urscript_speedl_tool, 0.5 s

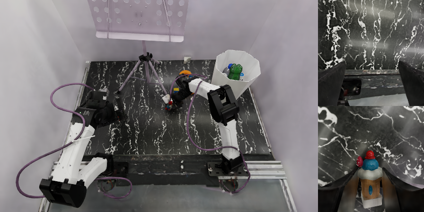R 48 923 547, -67 71 -21, -51 -24 82, 38. L -220 761 383, 14 84 52, 94 -28 19, 92. Camera 950, -2 86 51, 100 2 0

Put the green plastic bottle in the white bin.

speedl(in_tool([0.001, 0.000, 0.000, 0.00, -0.01, -0.01]), a=5) # right
rq_move(167) # right
speedl(in_tool([0.000, 0.000, 0.000, 0.00, 0.00, 0.00]), a=5) # left
rq_move(0) # left
